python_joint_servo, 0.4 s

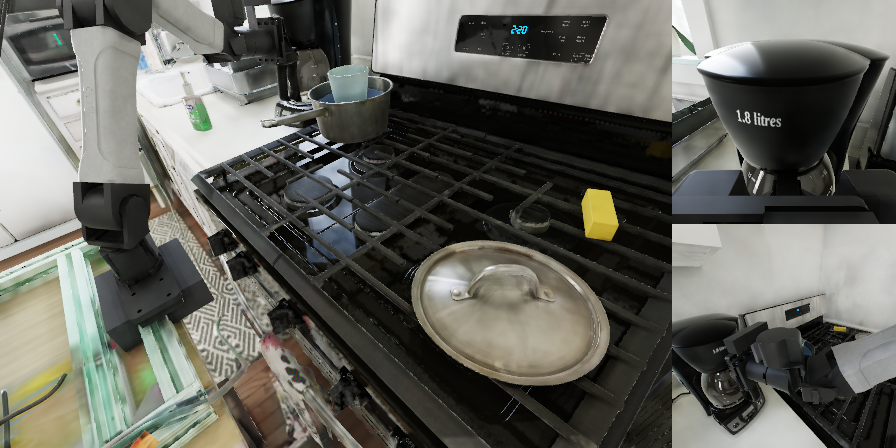R joints 37 123 88 27 18 3, 529 340 173, 93 33 -14, 33 -94 0, 27. Camera 54 -497 352, 43 66 -62, 78 -62 -12
arm.servo_j([0.650, 2.152, 1.538, 0.466, 0.309, 0.048])
arm.gripper.move(0.027)

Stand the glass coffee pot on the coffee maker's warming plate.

arm.servo_j([0.647, 2.173, 1.568, 0.451, 0.299, 0.063])
arm.gripper.move(0.000)
